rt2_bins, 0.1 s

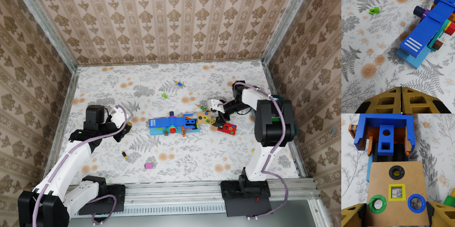R 329 -187 74, 1 74 -67, 100 4 6, 60. L 261 180 150, 50 -56 -67, -75 -67 0, 0. Camera -138 -9 939, 49 1 -87, -3 -100 -2

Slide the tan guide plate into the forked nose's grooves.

0 128 128 128 128 128 128 129 128 128 128 128 128 128 255
